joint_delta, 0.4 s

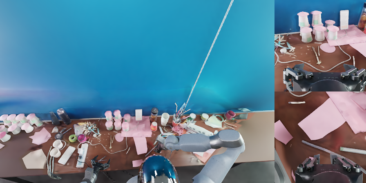R joints 46 40 -106 122 94 -34 14, 368 -109 66, 19 29 -94, 85 -53 1, 27. L joints 108 -81 -73 -136 -14 33 45, 307 318 136, 80 -23 -55, -28 -96 0, 103. Camera -43 72 1250, 69 -4 -72, -5 -100 0

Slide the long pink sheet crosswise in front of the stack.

R463582544487765602730501
